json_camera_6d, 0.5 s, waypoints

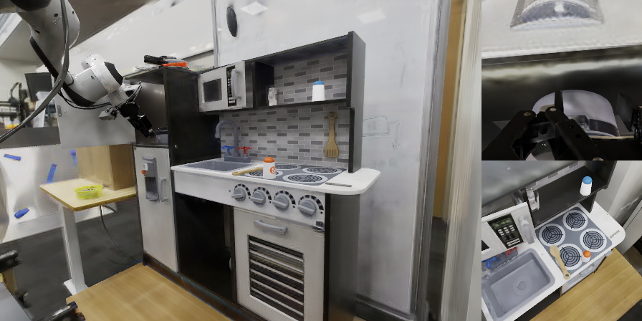R -393 -109 1017, 43 75 51, -69 -9 72, 58. Camera 146, -3 -99 -15
{"arm": {"position": [-0.393, -0.109, 1.017], "rotation": [-0.582, 0.660, -0.476, -0.692, -0.094, 0.715], "gripper": 0.058}}

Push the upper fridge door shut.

{"arm": {"position": [-0.483, -0.108, 0.896], "rotation": [-0.552, 0.712, -0.434, -0.678, -0.079, 0.731], "gripper": 0.089}}
